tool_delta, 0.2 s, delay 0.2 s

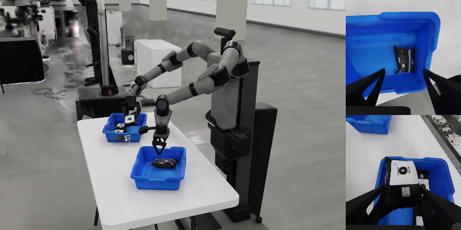R -249 729 1950, 1 73 -68, -100 1 -1, 65. L -59 743 1564, -5 99 9, 12 -8 99, 89. Camera 854, 0 34 94, 100 0 0

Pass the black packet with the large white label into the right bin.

R491502501498499501495 L497497506501497496501
